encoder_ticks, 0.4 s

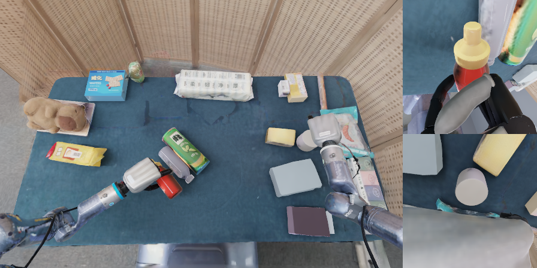R joints 45 -71 6 -79 -36 49 -50, 523 -422 138, 9 -24 -97, 93 36 0, 88, tips -33 82 128, -50 156 132, -43 84 83, -61 79 76, -73 80 61. L joints -47 -91 18 -64 95 79 -7, 347 125 88, -16 -58 -80, 62 -69 38, 54, tips 17 91 124, 34 139 142, 29 76 82, 46 81 73, 59 83 56. Camera 226 -9 858, 36 1 -93, 3 -100 0
2561,1243,2115,1154,1640,2602,1480,88,-33,82,128,-50,156,132,-43,84,83,-61,79,76,-73,80,61,1518,1014,2252,1315,3125,2952,1965,54,17,91,124,34,139,142,29,76,82,46,81,73,59,83,56

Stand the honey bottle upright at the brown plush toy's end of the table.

2561,1243,2115,1154,1640,2602,1480,95,-33,82,128,-50,156,132,-43,84,83,-61,79,76,-73,80,61,1509,1099,2229,1125,3031,2886,2278,5,17,91,124,34,139,142,29,76,82,46,81,73,59,83,56
